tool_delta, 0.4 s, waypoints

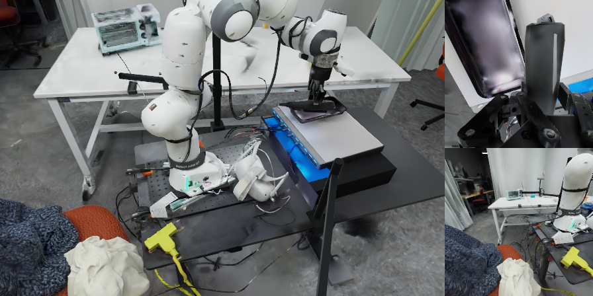R 354 670 981, -3 100 -5, 3 -5 -100, 46. Camera 888, 0 68 73, 100 0 0

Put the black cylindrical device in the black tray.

R550433501505500473460
